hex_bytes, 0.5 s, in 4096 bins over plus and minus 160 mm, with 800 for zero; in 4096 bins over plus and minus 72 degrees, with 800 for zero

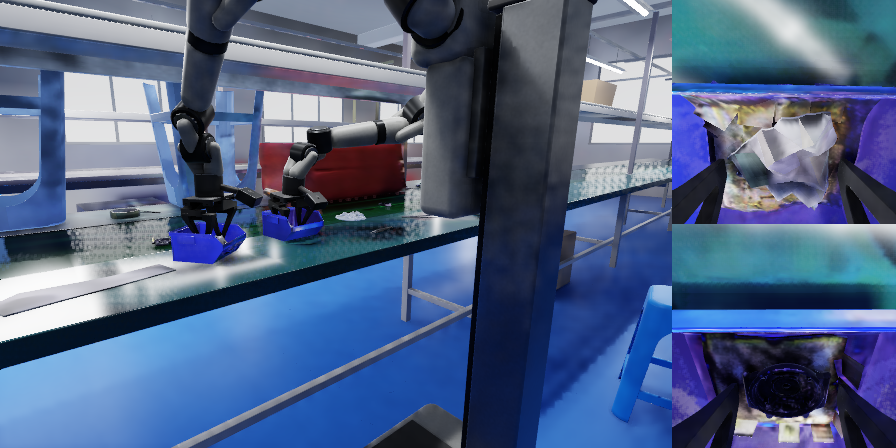R -116 214 955, -8 99 8, -71 0 -71, 60. L -261 197 774, 0 100 0, -20 0 -98, 67. Camera 237, 0 21 98, 100 0 0

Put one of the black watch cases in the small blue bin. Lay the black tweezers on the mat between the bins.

8027FD7FD8028047FE5568028007F98028027FF432
